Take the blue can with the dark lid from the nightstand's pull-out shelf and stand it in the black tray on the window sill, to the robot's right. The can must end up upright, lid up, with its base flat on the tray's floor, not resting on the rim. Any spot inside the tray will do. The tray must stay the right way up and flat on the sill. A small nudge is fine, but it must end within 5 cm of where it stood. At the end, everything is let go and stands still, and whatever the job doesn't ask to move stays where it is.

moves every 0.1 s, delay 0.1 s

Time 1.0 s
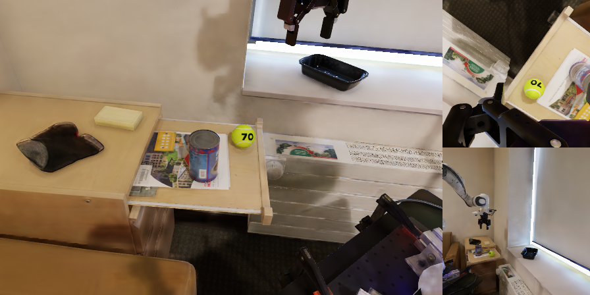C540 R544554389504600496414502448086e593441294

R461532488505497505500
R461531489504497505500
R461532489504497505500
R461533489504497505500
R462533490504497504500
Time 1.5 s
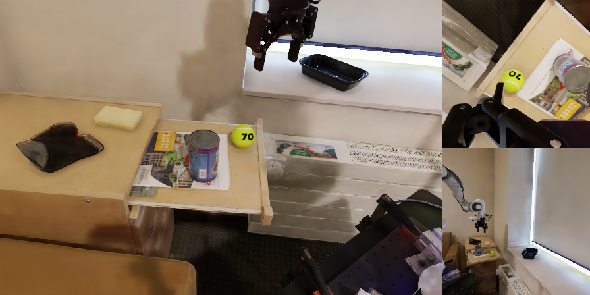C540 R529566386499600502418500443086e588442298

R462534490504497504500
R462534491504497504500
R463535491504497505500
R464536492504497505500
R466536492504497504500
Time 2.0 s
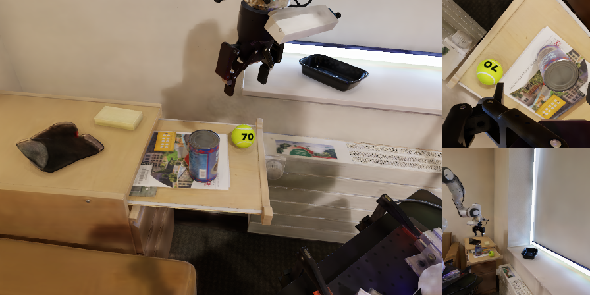C540 R515578382494600508422500438086e581444305

R469534493504497504500
R474531495504497503500
R479526497503498503500
R483521499503498502500
R486517500503498502500
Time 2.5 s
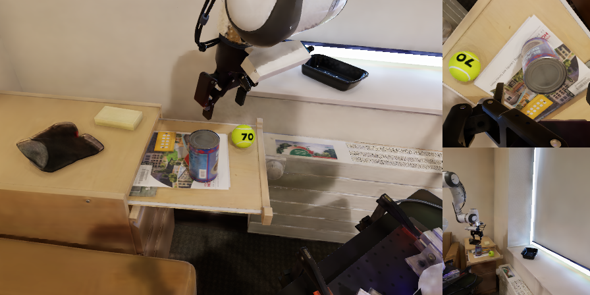C540 R506590380489599511425499434086e573447312

R489511501
R491509502
R492508502502500501500
R492508503502500502500
R492509503
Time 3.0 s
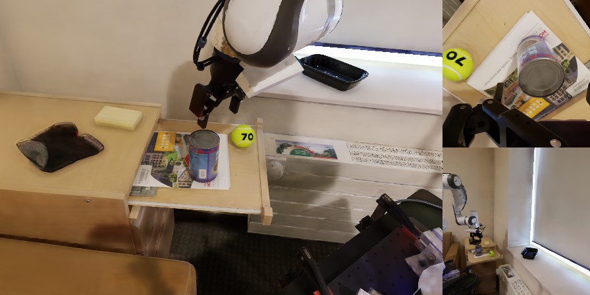C540 R503594380487598513426500432086e569449315

R493509502502499501500
R493508502
R494506502
R495504503
R496502504
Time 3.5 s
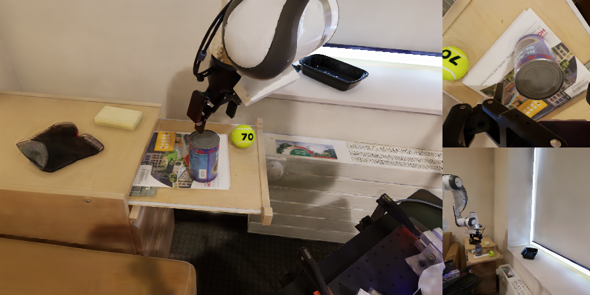C540 R502597379486598514427500431086e567450317

R497500504
R497500504
R498500503
R498500503
R499501502
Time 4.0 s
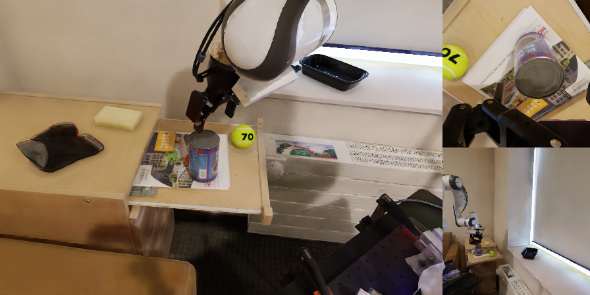C540 R501597380486598515427500431086e567451317

R499500501
hold
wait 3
R498507501
R495515502
R493525504
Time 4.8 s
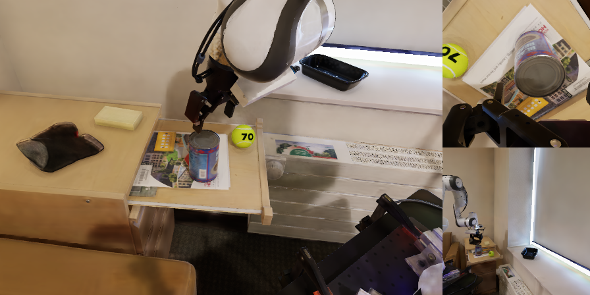C540 R501598381486598515427500432086e566452318

R491533505
R491537507
R492536507
R494530507
R495524506
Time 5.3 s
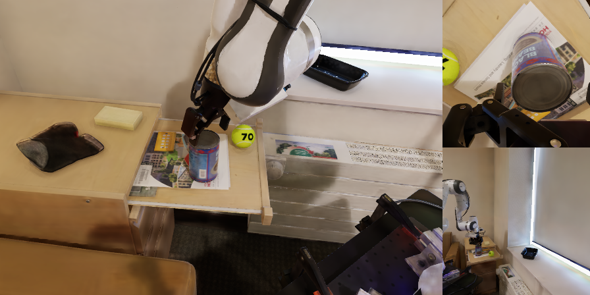C540 R499608382486598515427500432086e559457324

R495519505
R496514504
R496512504
R497508503
R498508503
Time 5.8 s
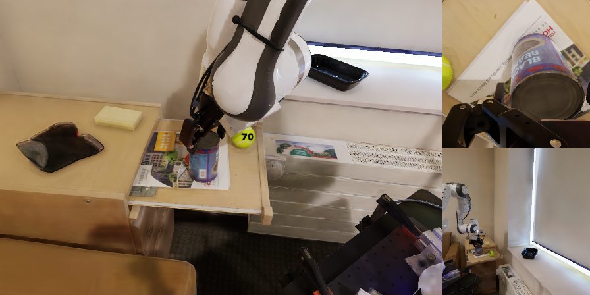C540 R497615383486598515427500432086e555462328

R498508502
R498509502
R498508501
R499506501
R499504501
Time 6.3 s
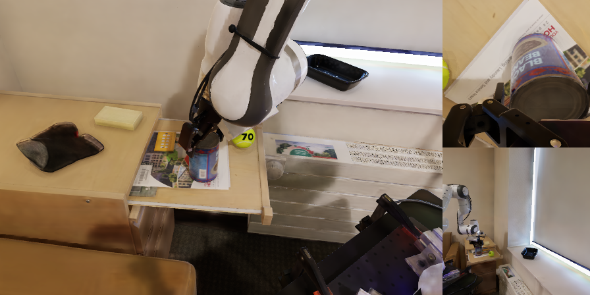C540 R497617383486598515427500432086e553464329

hold
hold
hold
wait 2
R500500500500500500460
R500500500500500500460
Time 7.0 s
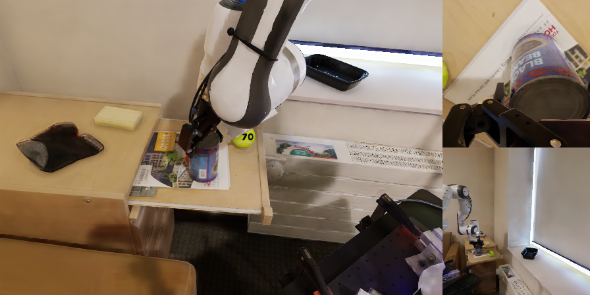C540 R497618384486598515427500432084e553465330

R500499500500500500460
R500499500500500500460
R500498500500500500460
R500497500500500500460
R500490500
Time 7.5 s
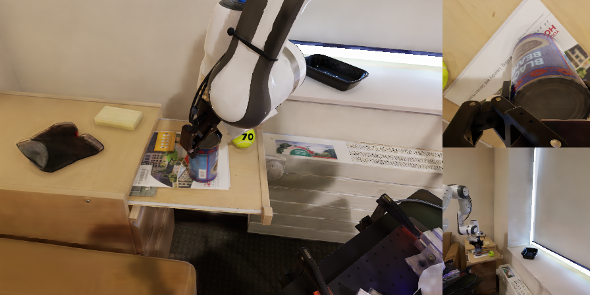C540 R497618384486598515427500432074e553464329

R500482500
R502469501
R504455503
R512441510499503500490
R522431515499505500490
R536430524499506500490
R547434530498507500490
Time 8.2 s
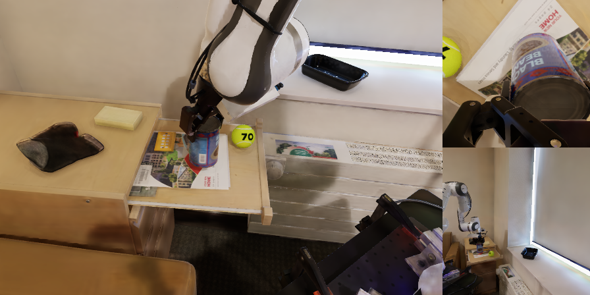C540 R497607389486598517425501434074e559459327

R550446528498506500490
R548457525498505500490
R542465521498504500490
R528475509
R526477510498502500490
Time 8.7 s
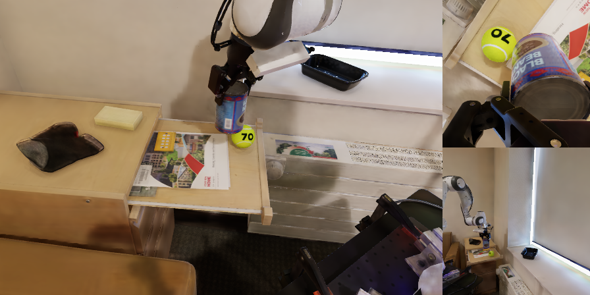C540 R513593403488598518418501442074e570452324

R527477514498503500490
R532475521498504500490
R527477518
R528476521498503501490
R528477523498503501490
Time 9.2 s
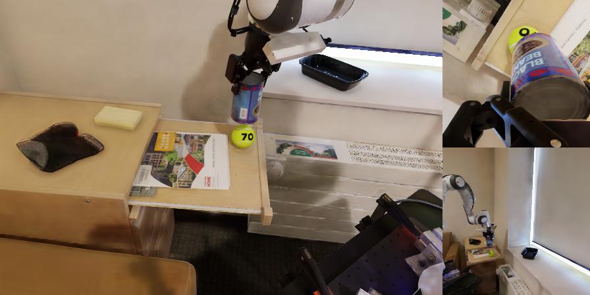C540 R523590411490598519415501448074e574451324

R531476527498504501490
R524478521
R525479522499503501490
R526480523498503501490
R530481527498504501490
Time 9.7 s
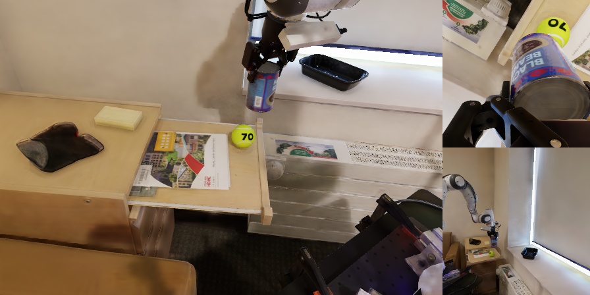C540 R533587420492598520411502454074e577451325

R523483522498503501490
R524484525498503502490
R524486526498504502490
R528487531498505502490
R521488524498503501490
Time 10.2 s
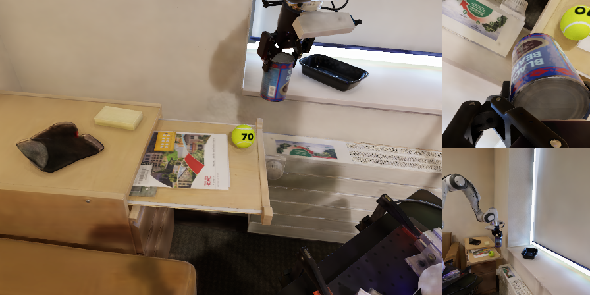C540 R544584429493598520408502462074e579452327

R523489526498503501490
R523489528498503502490
R527488532498504502490
R521488525498503502490
R523489527498503502490
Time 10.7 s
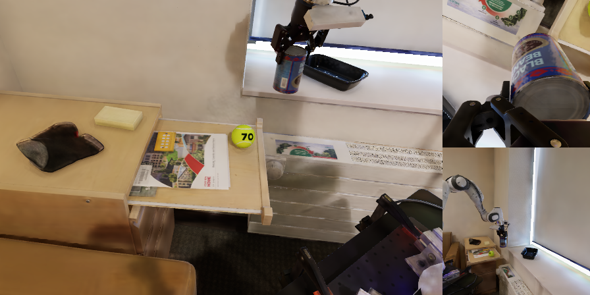C540 R554583439495598521405502470074e580454332

R523489528498504502490
R527489532498504502490
R520489526498503502490
R522490527498503503490
R523490529498503503490
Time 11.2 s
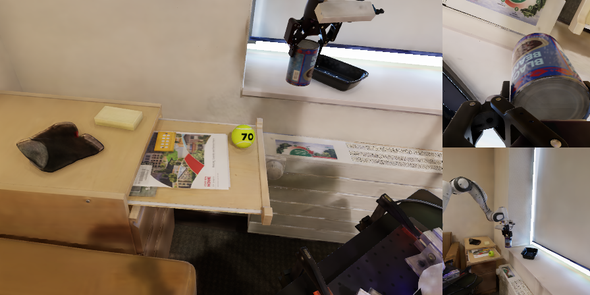C540 R565581449498598521403503477074e582457336

R527490533498504503490
R520491526499502503490
R521491528499502503490
R522492529498502503490
R526491533498503503490
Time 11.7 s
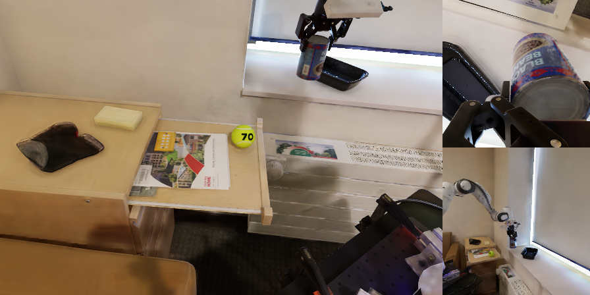C540 R574581459499598522401503484074e583461342

R519491527498502503490
R521492529499502503490
R522493531498502503490
R526493535498503504490
R520493528499501504490
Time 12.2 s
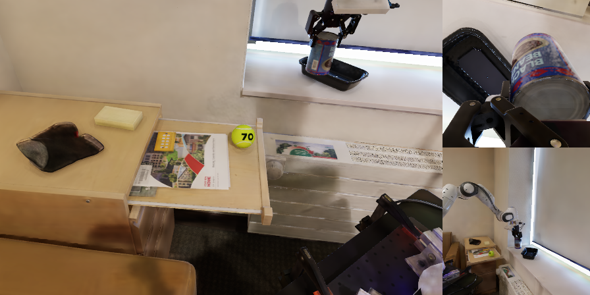C540 R585581468501598521400503491074e585466348

R521494530499502504490
R522495530499502503490
R522494531498502504490
R521494531499502504490
R518495528499502504490
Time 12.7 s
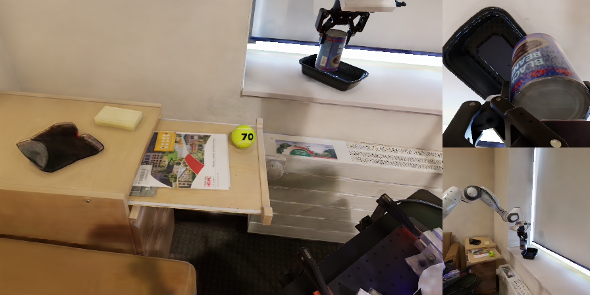C540 R595582478503598521400503497074e588473354

R514495524499501504490
R510495520499500504490
R504494515499500504490
R503493512499499504490
R502493510499499504490
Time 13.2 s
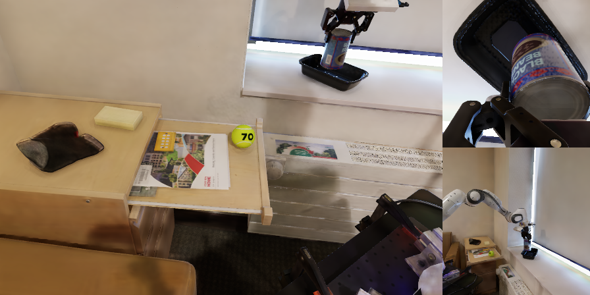C540 R601583485503598521400503500074e590479359

R503492510499499504490
R504492509499499504490
R504493509499499504490
R503493508499499504490
R501493507499499504490
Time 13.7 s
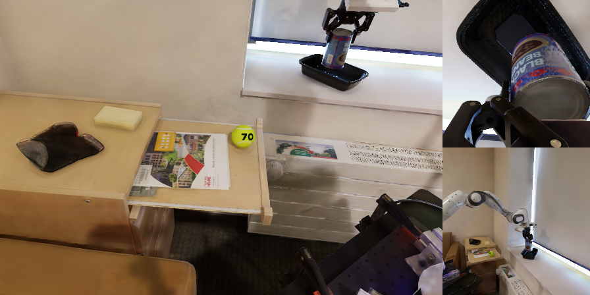C540 R603584488504598521400504501074e591482360

R499492505499498505490
R498491503499498505490
R498490502499498505490
R497490501499498504490
R497490501498498504490
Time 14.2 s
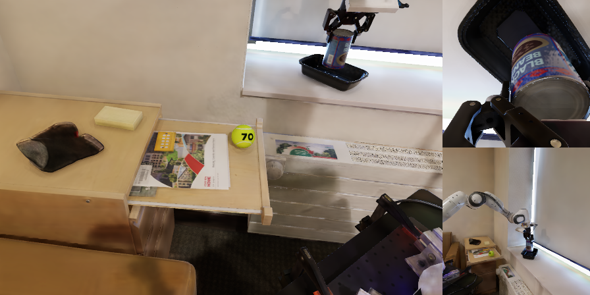C540 R604584489504598521400503502074e591484361

R497491501499498504490
R498494501499498503490
R498497500
R498500499
R498502499
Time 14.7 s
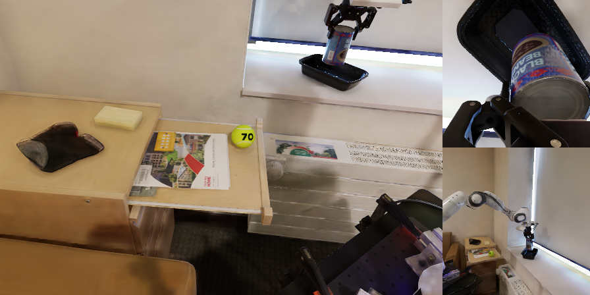C540 R604582489500598520400500500074e592484361

R498502499
hold
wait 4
R504505502
R507511503
R508520504
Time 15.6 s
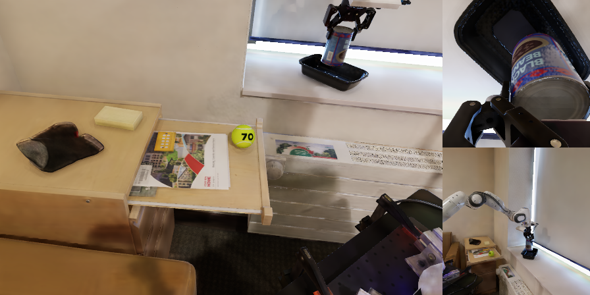C540 R603583489499598520400500499074e593484362

R507526506
R505528507
R502526509
R500521510503500500490
R499516510504500500490
